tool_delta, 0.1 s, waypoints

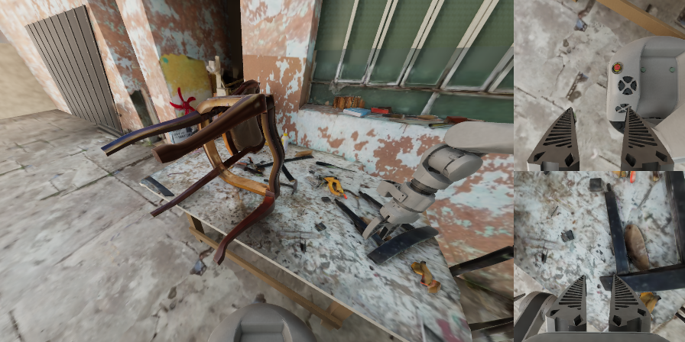R 445 548 341, -13 99 -1, 99 13 11, 63. L -305 895 -57, 0 100 9, 100 0 0, 119. Base. Camera 653, 0 58 81, 100 0 0

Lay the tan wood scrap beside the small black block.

R547527496499513485499 L501500500500501500500 B500500500
